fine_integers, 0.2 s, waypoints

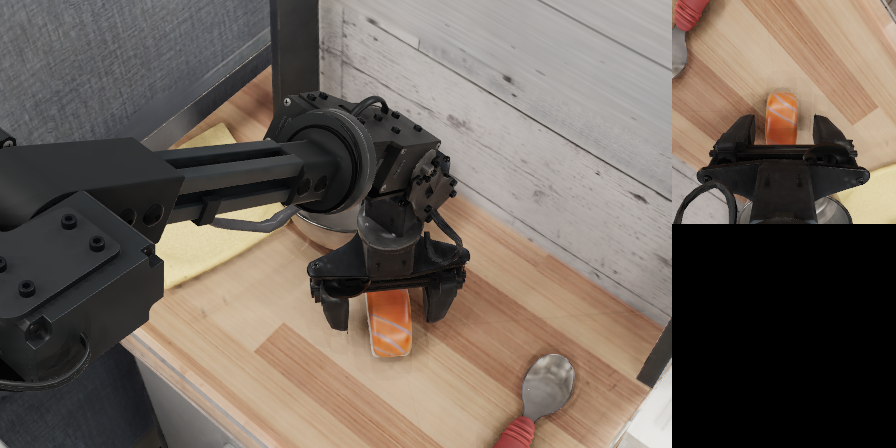R 300 9 28, 1 -1 -100, -73 68 -2, 56. Camera 33 -183 591, 43 38 -82, 66 -75 0
29975,873,2820,-12559,28712,-295,5567

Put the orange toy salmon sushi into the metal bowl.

29978,864,2374,-12711,28733,-182,1544
